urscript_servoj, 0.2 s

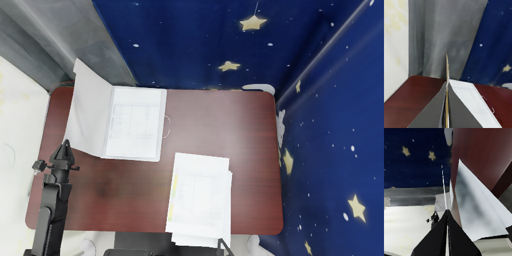R joints 62 25 8 -103 -97 48 -4, 80 -228 72, 96 27 -6, -6 -2 -100, 0. L joints -15 -27 5 117 41 5 -7, 395 314 204, 100 -6 7, -8 -97 24, 2. Camera 211 -120 1078, 27 1 -96, 3 -100 0
servoj([1.0758, 0.4326, 0.1399, -1.7946, -1.6933, 0.8344, -0.0725]) # right
rq_move(254) # right
servoj([-0.2551, -0.4627, 0.0892, 2.0373, 0.7120, 0.0930, -0.1150]) # left
rq_move(249) # left

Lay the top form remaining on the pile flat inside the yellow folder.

servoj([0.9889, 0.4335, 0.1604, -1.8710, -1.7098, 0.7104, -0.0696]) # right
rq_move(255) # right
rq_move(255) # left
